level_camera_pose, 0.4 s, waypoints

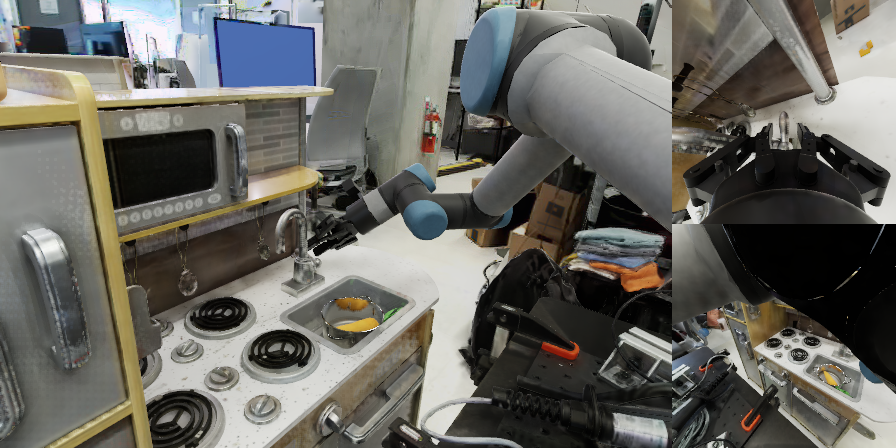R -32 402 894, -80 60 -1, 44 59 68, 40. Camera 473, 1 36 93, 100 -4 0
R492600474420560499544559568040

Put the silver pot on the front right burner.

R505596452445583513571537560030
